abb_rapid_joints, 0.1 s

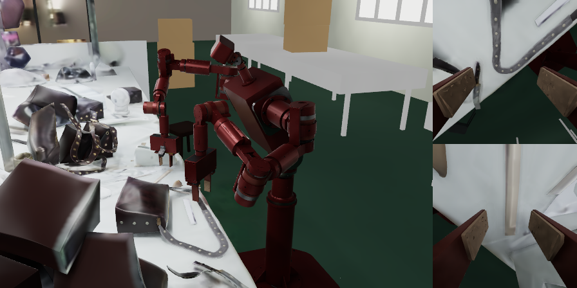R joints 34 66 -27 -94 93 64 16, 495 -295 64, 0 1 -100, 78 -63 0, 47. L joints -25 53 -23 -113 -96 110 -31, 489 355 214, 0 0 -100, -70 -71 0, 74. Base. Head -22 60. Camera 820 1576 853, -28 -90 -34, -95 30 0
T_ROB_R: MoveAbsJ [33.6,65.7,-27.3,-93.6,93.4,64.2,16.2], vmax, fine, tool0;
T_ROB_R: g_MoveTo 46.9;
T_ROB_L: MoveAbsJ [-25.3,52.8,-22.8,-112.6,-96.0,110.2,-31.3], vmax, fine, tool0;
T_ROB_L: g_MoveTo 73.9;
Set_base [0.0,0.0,0.0];
Set_head [-21.9,60.1];

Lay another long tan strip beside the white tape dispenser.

T_ROB_R: MoveAbsJ [30.3,68.0,-32.4,-90.1,92.1,58.2,16.2], vmax, fine, tool0;
T_ROB_R: g_MoveTo 47.4;
